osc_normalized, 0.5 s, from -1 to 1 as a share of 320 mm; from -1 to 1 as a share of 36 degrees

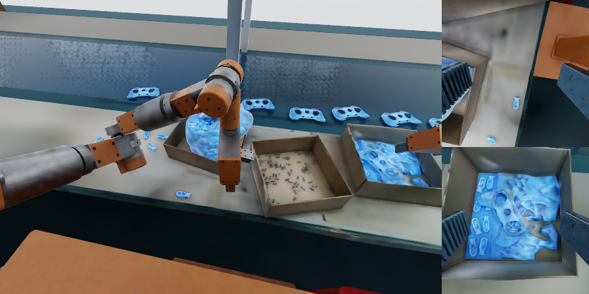R 550 -461 156, 54 1 -84, 7 -100 4, 88. L 382 49 138, 3 -4 -100, -99 -15 -2, 88. Base. Head 11 49. Camera 59 13 606, 65 13 -75, 20 -98 0

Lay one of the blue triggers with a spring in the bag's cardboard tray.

[0.000, 0.000, 0.000, 0.000, 0.000, 0.000, -1.00, -0.001, 0.172, -0.120, 0.006, 0.001, -0.102, -1.00, 0.000, 0.000, -0.004, 0.000, 0.000]
